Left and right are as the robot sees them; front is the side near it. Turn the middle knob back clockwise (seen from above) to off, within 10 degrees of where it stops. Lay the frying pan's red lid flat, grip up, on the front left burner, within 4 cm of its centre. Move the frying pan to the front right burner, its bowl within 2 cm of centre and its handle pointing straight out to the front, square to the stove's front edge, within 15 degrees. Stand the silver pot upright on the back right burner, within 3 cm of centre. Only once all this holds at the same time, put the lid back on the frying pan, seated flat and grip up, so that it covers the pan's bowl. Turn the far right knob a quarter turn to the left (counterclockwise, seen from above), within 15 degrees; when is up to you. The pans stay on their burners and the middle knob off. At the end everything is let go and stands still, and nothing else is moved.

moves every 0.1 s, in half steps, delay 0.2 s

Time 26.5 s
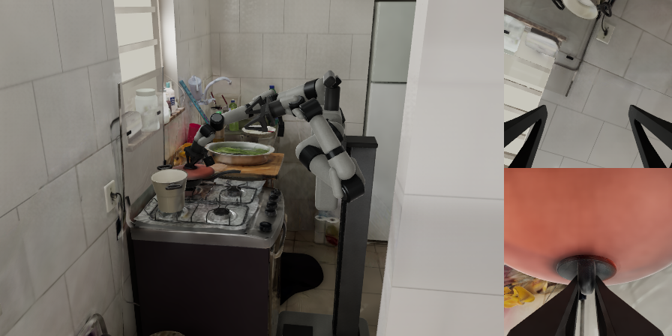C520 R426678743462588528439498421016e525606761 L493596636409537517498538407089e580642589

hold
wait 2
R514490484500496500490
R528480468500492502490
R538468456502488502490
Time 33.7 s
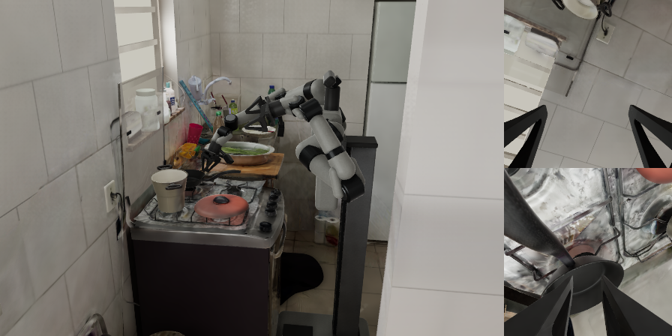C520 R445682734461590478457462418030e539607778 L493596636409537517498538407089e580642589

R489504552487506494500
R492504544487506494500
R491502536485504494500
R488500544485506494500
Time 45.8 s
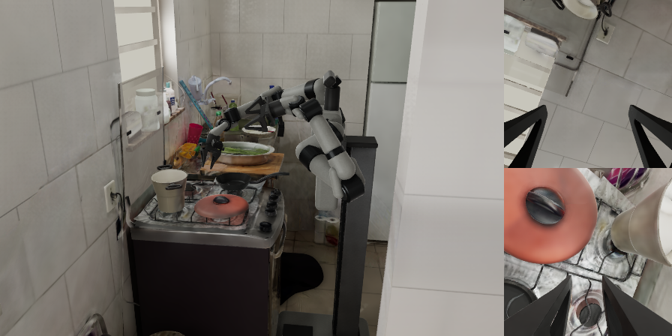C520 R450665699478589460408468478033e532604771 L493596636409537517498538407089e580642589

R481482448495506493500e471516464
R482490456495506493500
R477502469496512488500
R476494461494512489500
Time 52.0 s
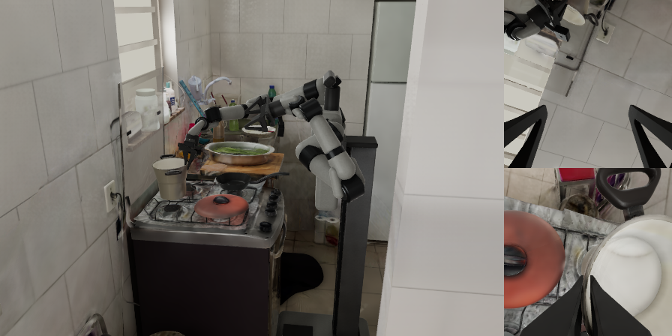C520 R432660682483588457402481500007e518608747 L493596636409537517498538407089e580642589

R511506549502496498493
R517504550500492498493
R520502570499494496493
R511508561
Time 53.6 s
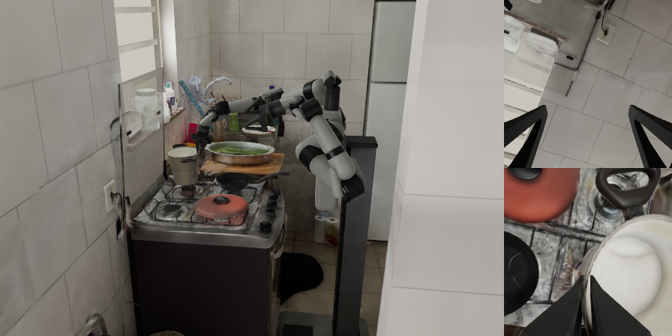C520 R439663727484589457402480494007e534606774 L493596636409537517498538407089e580642589

R505518538e508516511
R503524518
R503528508
R501524508
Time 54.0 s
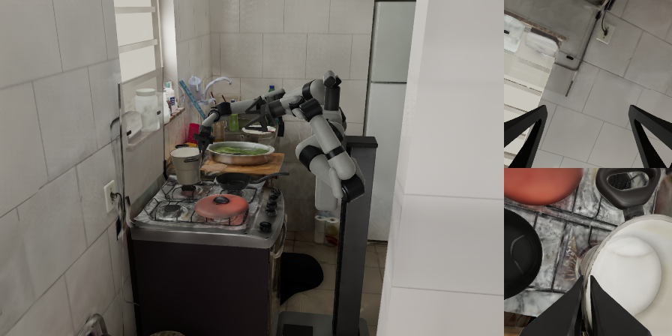C520 R441666736486589457402481494007e536608777 L493596636409537517498538407089e580642589

R497518508
R497514507
R501520506
R503524504
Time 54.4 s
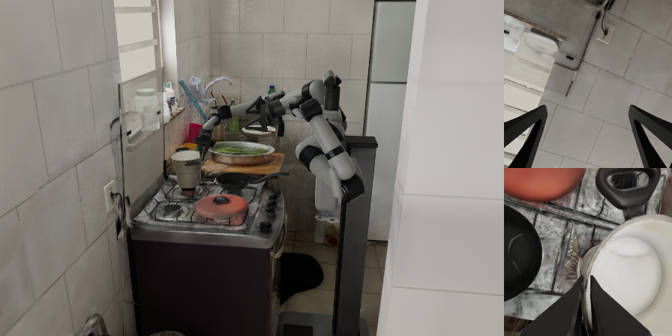C520 R441670736486589457402481493007e536610777 L493596636409537517498538407089e580642589

R505528505
R505528505
R507526505
R509524505
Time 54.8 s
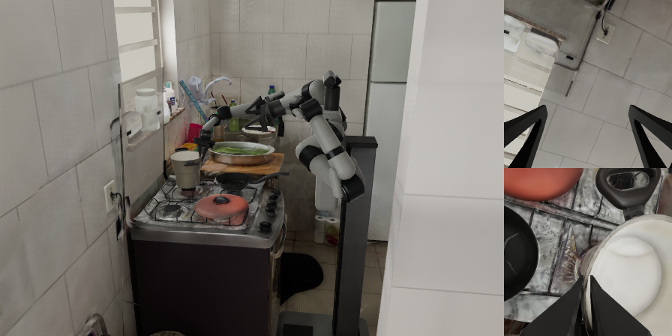C520 R440670736484589456402479493007e536611777 L493596636409537517498538407089e580642589

R511524507
R511526507
R509526509
R511524507
R511522505
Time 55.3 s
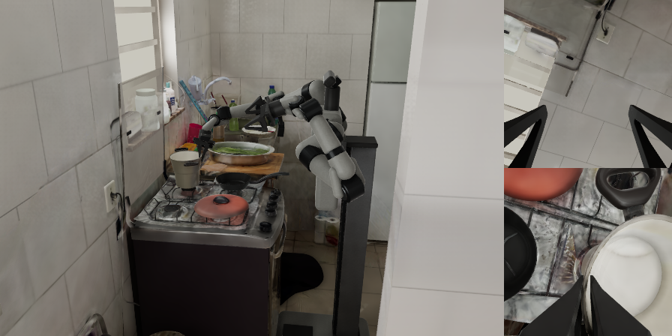C520 R440670736484589456403479493007e536611777 L493596636409537517498538407089e580642589

R509516505
R507512505
R505510505
R505508505
R505508503
R505508503
R505508503
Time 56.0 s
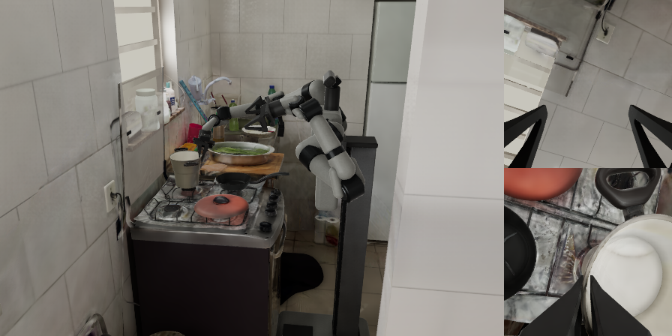C520 R440671736484588456403479493007e536611776 L493596636409537517498538407089e580642589

R505508503
R504506501
R504506501
R504506501
R502506500
R502506500
R502506502
R503506504
R502506502
R502506502
R502506502
R502506502
R502506502500500500531
R502506502500500500531
R502504500500498500525
R496488499500500502506
R494484499
R495488497
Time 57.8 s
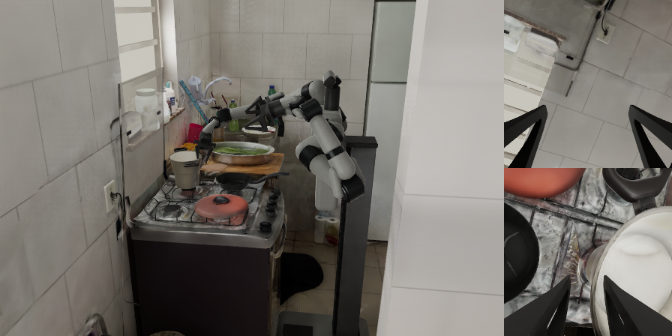C520 R441674736486589456402481493036e536612777 L493596636409537517498538407089e580642589

R498494498
R501474510
R507454519
R518430514502496502500
R528418498502492502500
R533448463508478501500
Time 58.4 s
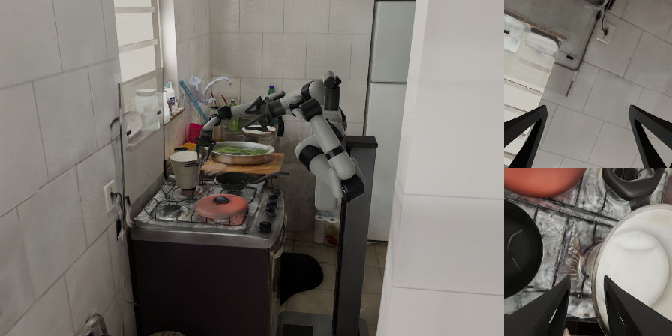C520 R442669738485589457402481493036e538609778 L493596636409537517498538407089e580642589

R535490445514470502500
R523506452510476501500
R524516444508474501500
R522518440512470502500
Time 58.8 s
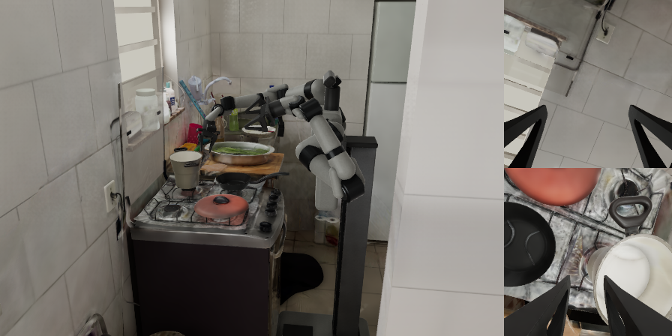C520 R447659733488591460404479480036e540603779 L493596636409537517498538407089e580642589

R519516451510476501500
R520514439508474501500
R520514439513468504500
R519514449510474501500
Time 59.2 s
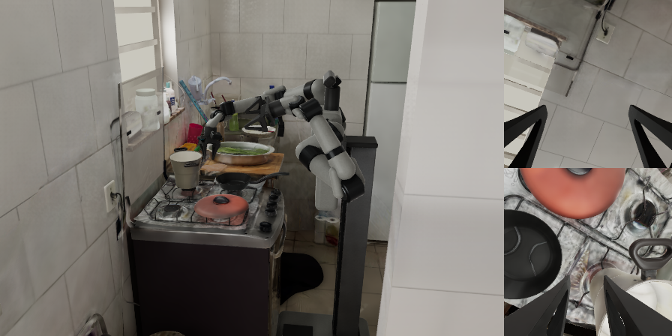C520 R451664724494593464409480465036e537605777 L493596636409537517498538407089e580642589

R522514440510474501500
R522518440514470502500
R519514449510474501500
R520512441508472501500
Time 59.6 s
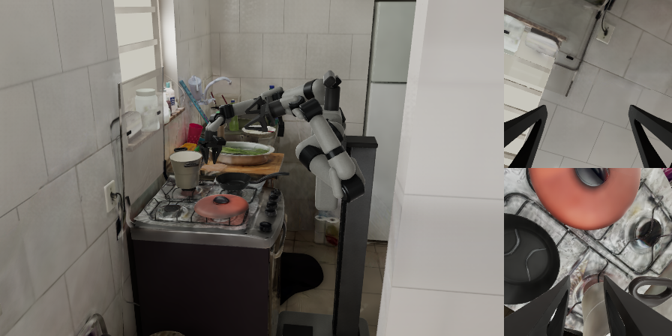C520 R454667715497596471416482449036e534605773 L493596636409537517498538407089e580642589

R520518445513470504500
R519514451510476503500
R521514447510474501500
R518516445514470502500
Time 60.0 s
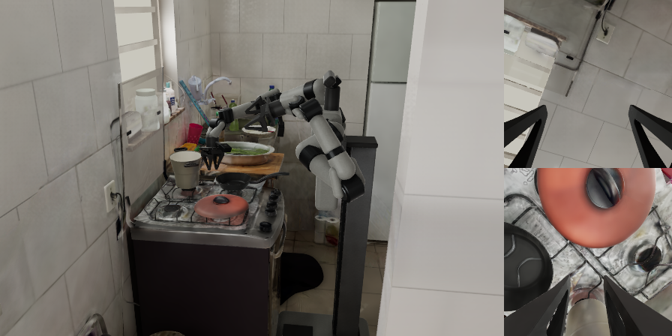C520 R457671704500597477427485433036e530607769 L493596636409537517498538407089e580642589

R517514449510476503500
R521516447508474501500
R517518449512472502500
R518516453510476503500
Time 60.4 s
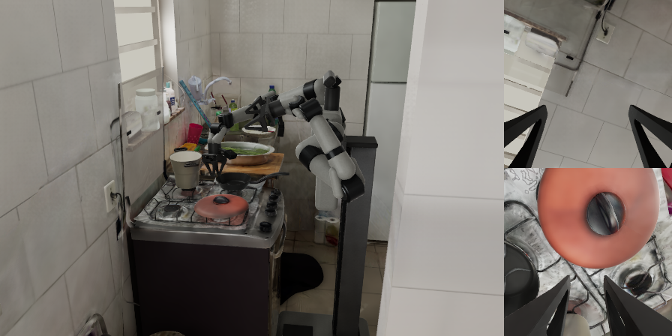C520 R461673695502599484439489421036e526608763 L493596636409537517498538407089e580642589

R517510451508478503500
R511510464510480503500
R513514464510480501500
R515510464508482501500e487486465
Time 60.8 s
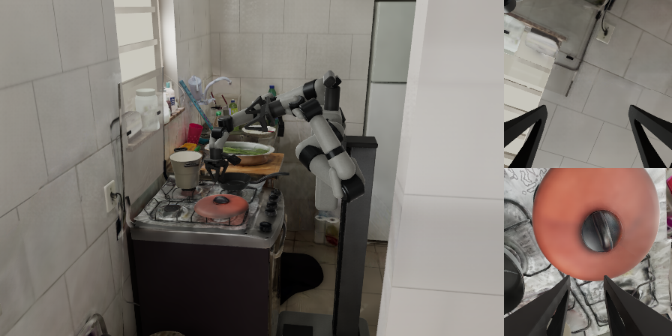C520 R463676687502600491451493413036e523609757 L493596636409537517498538407089e580642589

R507506481506490501500e492480475
R504502483504490501500
R501498480500490502500
R505502479502490502500
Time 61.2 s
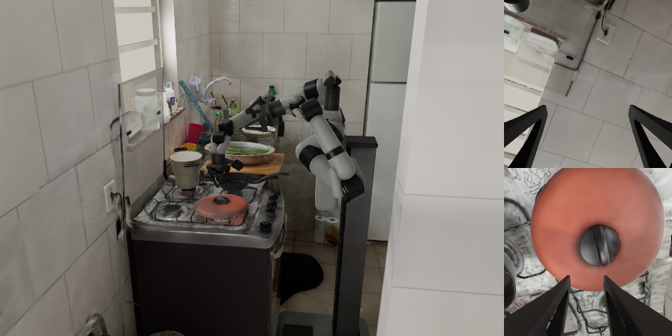C520 R466679682503600497460499408036e521608752 L493596636409537517498538407089e580642589

R505504481502492502500
R506506483504492501500
R504506485504492501500e495488479
R504504485502492502500e495484480
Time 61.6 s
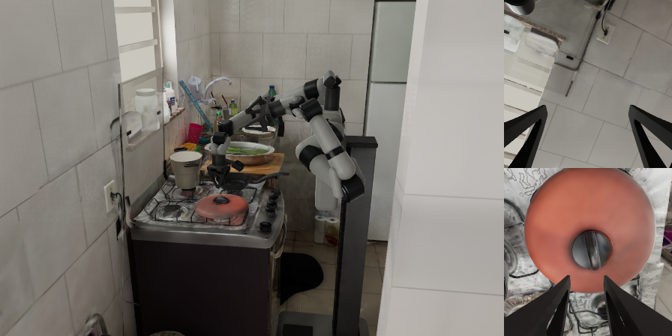C520 R466679679502600498464499407036e520608750 L493596636409537517498538407089e580642589

R501498490
R501496490
R501500494
R501500494
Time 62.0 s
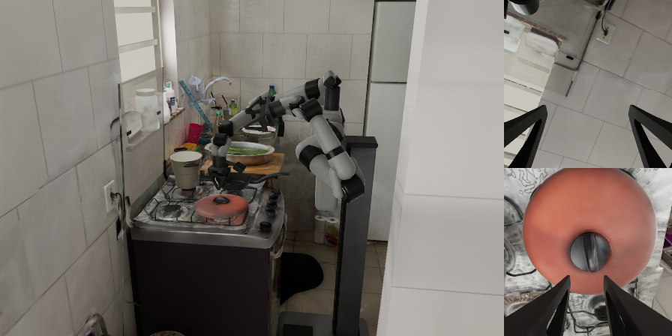C520 R467680678501600500467501405036e520606747 L493596636409537517498538407089e580642589

R501500494
R501500494
R503500495
hold
hold
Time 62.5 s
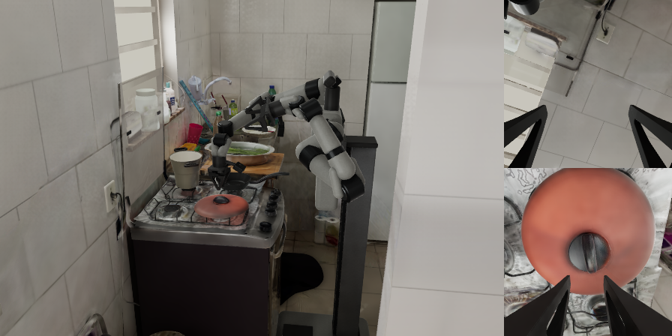C520 R467680677501600500468500405036e520606747 L493596636409537517498538407089e580642589

hold
R502518498500486500500
R506538497500474500500
R502552500500478502500
R506560501500486500500
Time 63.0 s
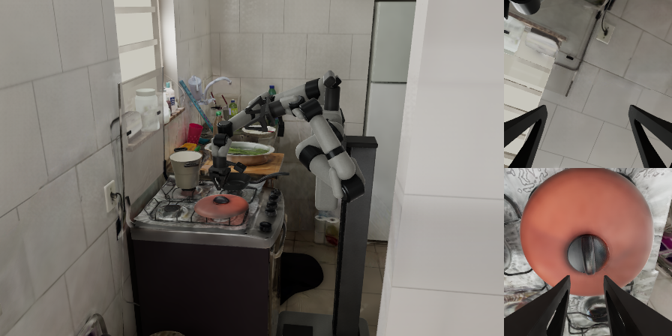C520 R467681677501600500474500403036e519607746 L493596636409537517498538407089e580642589

R502550502500494500500
R502538500
R500522498500498500463
R500510500500500500463
